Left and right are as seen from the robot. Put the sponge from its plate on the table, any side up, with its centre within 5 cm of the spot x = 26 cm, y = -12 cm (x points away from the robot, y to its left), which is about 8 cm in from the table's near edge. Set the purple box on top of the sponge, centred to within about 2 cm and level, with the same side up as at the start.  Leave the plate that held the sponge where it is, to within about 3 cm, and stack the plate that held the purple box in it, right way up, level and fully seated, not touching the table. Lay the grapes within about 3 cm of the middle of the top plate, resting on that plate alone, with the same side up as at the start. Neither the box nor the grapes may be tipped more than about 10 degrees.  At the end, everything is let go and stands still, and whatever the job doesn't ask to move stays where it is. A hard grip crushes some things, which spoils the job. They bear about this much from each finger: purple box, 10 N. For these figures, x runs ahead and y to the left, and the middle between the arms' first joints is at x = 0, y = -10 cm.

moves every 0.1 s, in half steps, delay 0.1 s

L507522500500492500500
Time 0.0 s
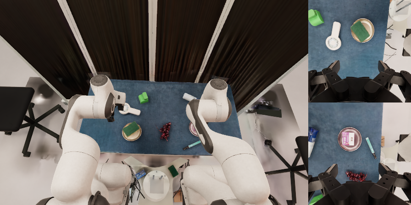C562 R577737350503600498499498400085e574649233 L451734354499600501498501400085e450649235

L514544500500484500500
L523566502500480500500
L525568505500478500500
L524566503500478500500
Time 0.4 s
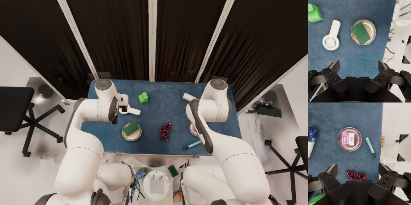C562 R577737350503600498499498400085e574649233 L454743353499600501510501401085e451648237

L524566503500478500500
L522566504501478497500
L522566504501480497500
L521566503500480500500
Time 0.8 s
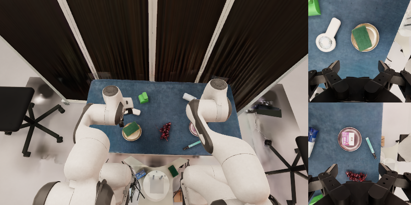C562 R577737350503600498499498400085e574649233 L459757354499600500526500403085e453645245

L524566503500478500500
L527566504500478500500
L524566503500478500500
L523566502500480500500
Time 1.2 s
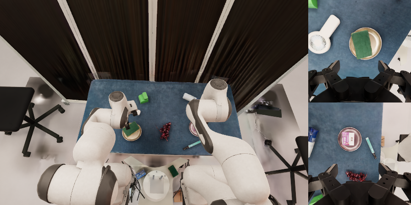C562 R577737350503600498499498400085e574649233 L463771354499600500541500409085e454643256

L519558504502484499500
L512540504502490499500
L509530503500490500500
L510528501500490500500
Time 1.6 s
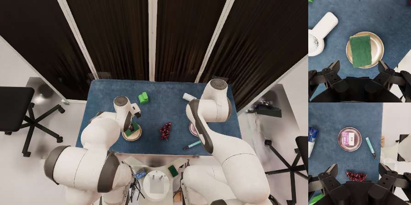C562 R577737350503600498499498400085e574649233 L467781354500600500551500414085e455642268

L510530501500492500500
L506524501
L501516502500496500500
L501514502500494500500
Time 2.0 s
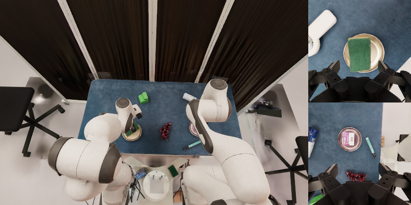C562 R577737350503600498499498400085e574649233 L468786354500600500555500417085e456642274

L503516501
L504514502500496500500
L501514502
L501514502
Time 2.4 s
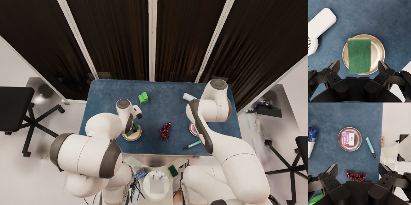C562 R577737350503600498499498400085e574649233 L469789354500600500558499419085e456642277

L501510502
L501504502
hold
hold
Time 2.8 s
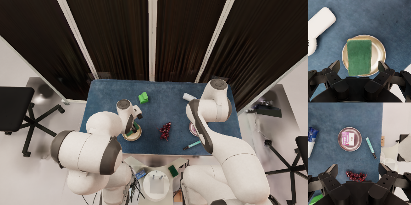C562 R577737350503600498499498400085e574649233 L469790354500600500558500419085e456642280

hold
L499522498
L498542497
L499558498
L499556503
L501540504501498502460
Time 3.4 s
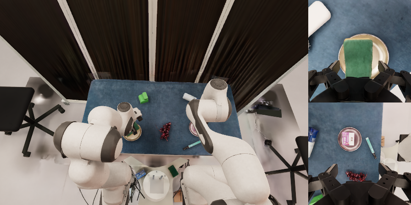C562 R577737350503600498499498400085e574649233 L469799353500600499558499419085e455644289

L499532503501498502460
L499516503500500500460
L501506502502500499460
L499500503500500500460
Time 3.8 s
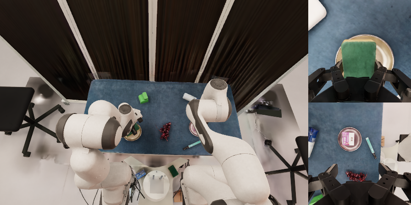C562 R577737350503600498499498400085e574649233 L469804354500600500559500419060e453646298

L499500498500500500460
L499500498500500500460
L499500498500500500460
L499476498
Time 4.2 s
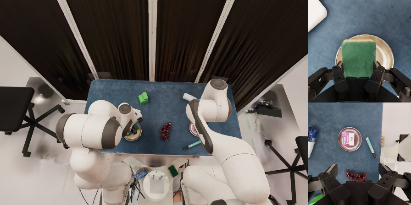C562 R577737350503600498499498400085e574649233 L469804354500600500559500419057e453646296

L500452500
L499426498
L501420497
L502454496
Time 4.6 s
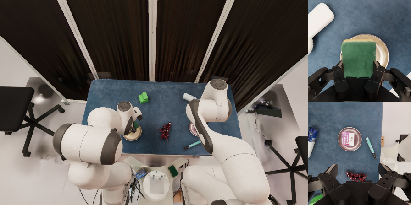C562 R577737350503600498499498400085e574649233 L468793354500600500559500419057e455643285

L503488498
L501510497
L499504503
L499498503
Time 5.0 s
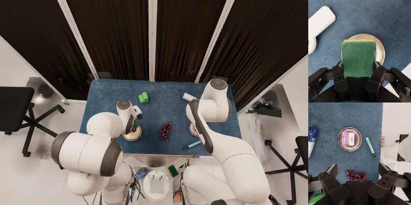C562 R577737350503600498499498400085e574649233 L469790354500600500559500419057e456642278

hold
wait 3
L517492489500512500490
L534484479500524500490
L553480467500526500490
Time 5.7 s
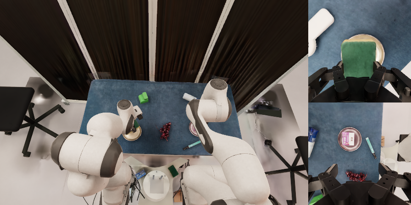C562 R577737350503600498499498400085e574649233 L470789353500600500553500415057e456642276

L555484463500524500490
L554492462499520498490
L555494463501518497490
L555496463502516499490
